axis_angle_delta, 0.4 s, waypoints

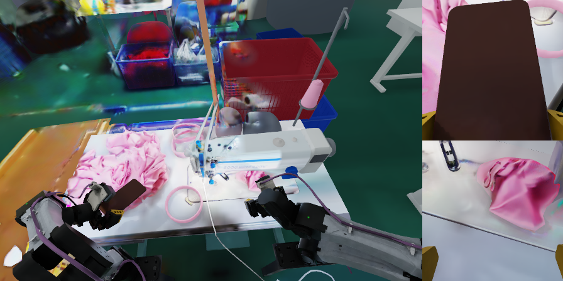R 190 -182 190, 71 16 -69, 29 -96 7, 92. L 191 351 231, 46 -56 -69, -77 -64 1, 77. Camera -91 11 907, 62 -3 -78, -8 -100 -3

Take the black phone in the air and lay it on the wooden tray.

right position: 1.4 -2.1 -2.8; rotation: 0.38 -0.24 -0.89 11.9; gripper: 9.3
left position: 1.6 6.9 1.0; rotation: -0.35 0.05 0.93 9.2; gripper: 3.6
